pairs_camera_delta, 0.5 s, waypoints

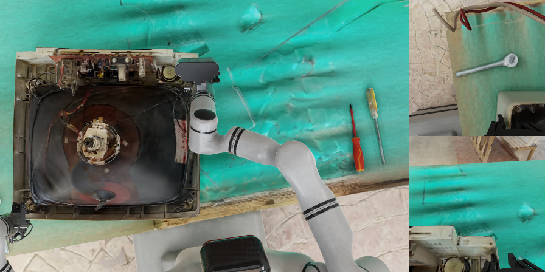R -4 -181 1354, -1 -51 86, 100 -1 0, 23. L -461 210 1300, -5 3 100, -2 -100 3, 19. Camera 1449, 8 -8 -99

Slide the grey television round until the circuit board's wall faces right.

R: position x=+31 y=-4 z=+4 rotation rx=-0.7 ry=+3.3 rz=+3.0 grip=-6 | L: position x=+3 y=-36 z=-4 rotation rx=+3.7 ry=-0.1 rz=+2.4 grip=-2
